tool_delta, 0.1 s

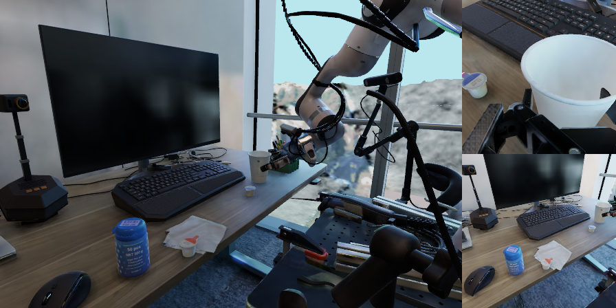R 107 276 956, -90 41 -13, -14 0 99, 76. Camera 340, 0 23 97, 100 0 0

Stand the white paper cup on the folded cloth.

R543496479500500501501
